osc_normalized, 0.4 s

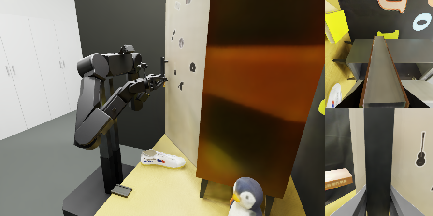R 468 -97 481, 80 56 21, 57 -82 -1, 30. L 420 370 373, 93 -36 0, 0 1 100, 39. Base. Camera 771 -954 653, -32 88 -34, 94 34 0

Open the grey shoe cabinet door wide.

[-0.229, -0.327, 0.002, 0.024, -0.007, 0.203, 1.00, 0.000, 0.000, 0.000, 0.000, 0.000, 0.000, 1.00, 0.000, 0.000, 0.000]
